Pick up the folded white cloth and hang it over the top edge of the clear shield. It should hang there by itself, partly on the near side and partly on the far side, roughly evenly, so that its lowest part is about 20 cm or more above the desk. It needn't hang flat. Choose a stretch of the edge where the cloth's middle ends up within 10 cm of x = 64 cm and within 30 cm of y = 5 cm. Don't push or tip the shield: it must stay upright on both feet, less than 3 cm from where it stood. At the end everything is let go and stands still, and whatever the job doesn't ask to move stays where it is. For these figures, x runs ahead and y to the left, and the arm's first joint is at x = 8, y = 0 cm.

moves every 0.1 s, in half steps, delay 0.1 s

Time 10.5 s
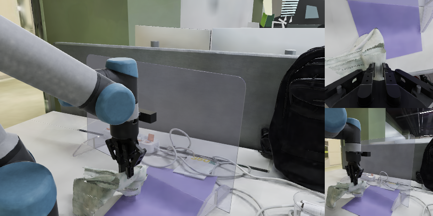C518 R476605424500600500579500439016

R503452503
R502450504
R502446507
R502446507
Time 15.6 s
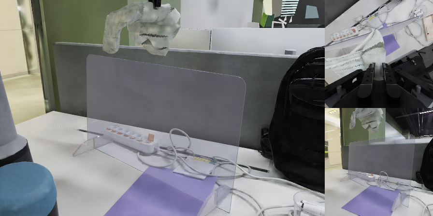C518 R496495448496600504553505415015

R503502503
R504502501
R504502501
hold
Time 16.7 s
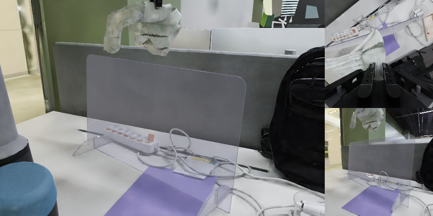C518 R497495449496600503552505415015

R628508621501496498490
R602508599
R567508569
R535506539
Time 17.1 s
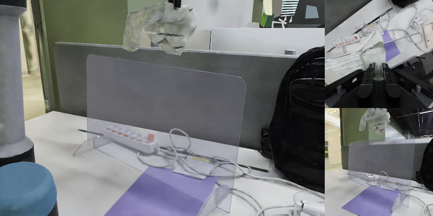C518 R510496461496600504553505416015

R516502522
R506502511
R502500507
R499500504
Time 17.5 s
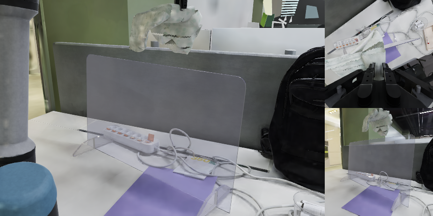C518 R514496465496600504554505416015

hold
hold
hold
hold
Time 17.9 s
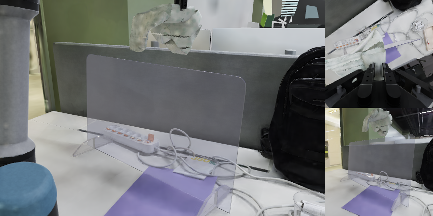C518 R514496465496600504554505416015

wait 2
R500512497
R500524497
R500536497
R500542497
R500546497
R500548497
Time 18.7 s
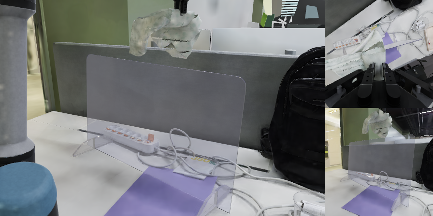C518 R514500465496600504554505416015

R500548497
R500540497
R500540497
R500540497
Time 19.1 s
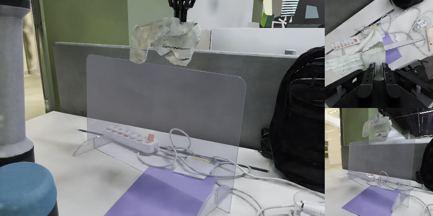C518 R514506465496600504554505416015

R500544497
R498546496
R498548496
R498548496
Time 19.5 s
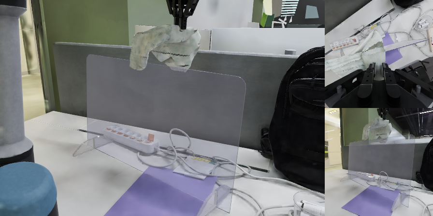C518 R514511465496600504554505416015

R498548496
R500536497
R498536496
R497538495
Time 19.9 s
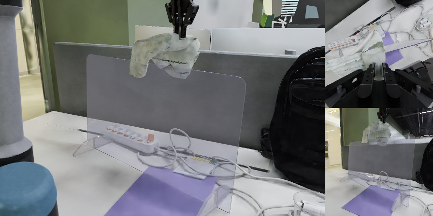C518 R514517465496600504554505416015

R497540495
R495542493
R495542493
R497534492
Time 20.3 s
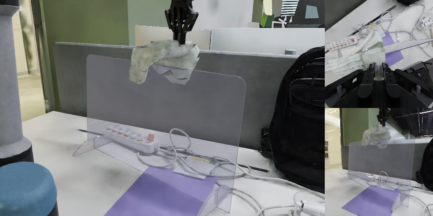C518 R513521465496600504554505416015

R497532492
R495528490
R495526490
R494524489
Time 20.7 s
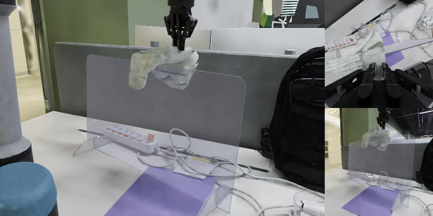C518 R513525464496600504554505416015

R494522489
R495522490
R495520490
R497514492
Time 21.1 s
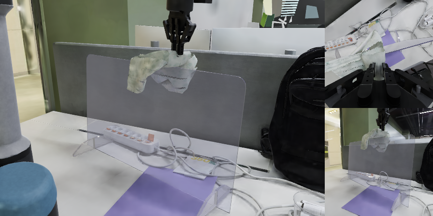C518 R512528463496600504554505416015

R498512493
R498510493
R498510493
R498510493
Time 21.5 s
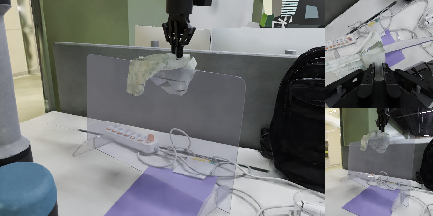C518 R511530463496600504554505416015

R498510493
R498510493
R500510494
R500510494
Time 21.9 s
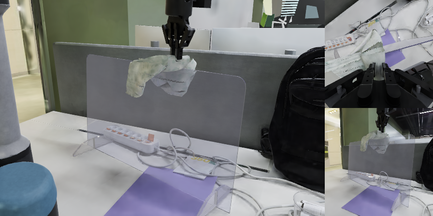C518 R511531462496600504554505416015

R498508496
R498508496
R498508496
R498508496
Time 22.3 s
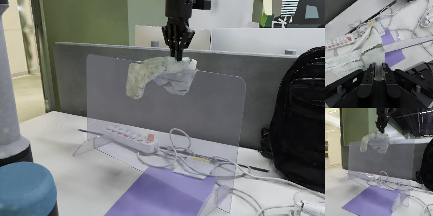C518 R511532462496600504554505416014

R498508496
R500508494
R500506494
R500506494
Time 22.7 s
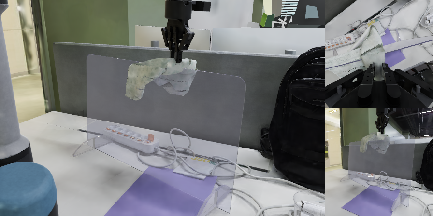C518 R511533462496600504554505416014

R500506497
R500504497
R500504497
R500504497
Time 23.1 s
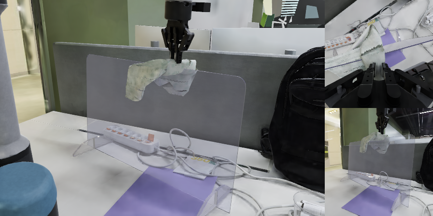C518 R511534462496600504554505416014

R500502497
R500502497
hold
hold
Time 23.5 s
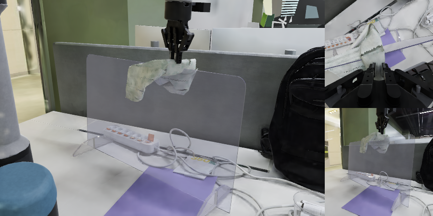C518 R511534462496600504554505416014

hold
hold
hold
hold
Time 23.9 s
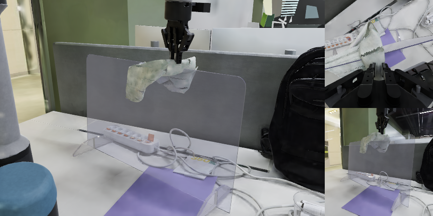C518 R511534462496600504554505416014

hold
hold
hold
hold
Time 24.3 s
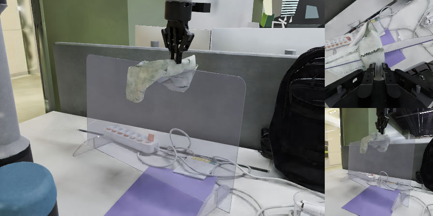C518 R511534462496600504554505416014

hold
hold
hold
hold
